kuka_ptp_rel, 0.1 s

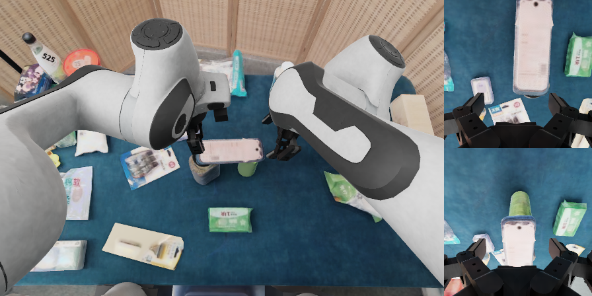R joints 2 -13 7 -144 31 128 28, 429 -107 228, -3 38 -92, -99 -11 -1, 85. L joints -16 -13 -6 -141 -7 132 20, 432 66 240, 4 -9 -100, -99 -15 -2, 85. Camera 146 -6 839, 38 2 -92, 5 -100 0

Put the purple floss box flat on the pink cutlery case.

R: PTP_REL {A1 -0.54, A2 -0.23, A3 -0.08, A4 0.15, A5 -1.15, A6 -0.39, A7 0.25}
L: PTP_REL {A1 0.35, A2 0.95, A3 0.21, A4 0.62, A5 0.37, A6 0.26, A7 -0.30}
L: GRIP(85.0)
